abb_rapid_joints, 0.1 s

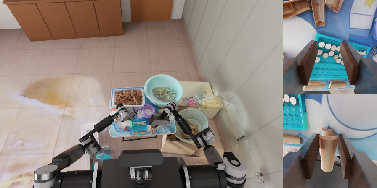R joints 143 -85 -127 -76 49 107 42, 461 -135 54, -2 27 -96, 3 -96 -28, 20. L joints -125 -101 146 -81 -26 92 -83, 538 52 65, 12 -28 -95, 34 -89 31, 27. Camera -91 12 1357, 57 -3 -82, -4 -100 1
T_ROB_R: MoveAbsJ [143.3,-85.3,-126.8,-75.7,49.2,106.7,41.8], vmax, fine, tool0;
T_ROB_R: g_MoveTo 20.5;
T_ROB_L: MoveAbsJ [-125.1,-101.3,145.7,-81.4,-25.5,91.7,-83.3], vmax, fine, tool0;
T_ROB_L: g_MoveTo 26.8;

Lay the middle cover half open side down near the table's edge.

T_ROB_R: MoveAbsJ [144.4,-86.2,-128.9,-75.1,47.2,108.6,42.8], vmax, fine, tool0;
T_ROB_R: g_MoveTo 15.9;
T_ROB_L: MoveAbsJ [-127.5,-103.7,146.9,-75.9,-25.0,93.6,-83.9], vmax, fine, tool0;
T_ROB_L: g_MoveTo 26.6;
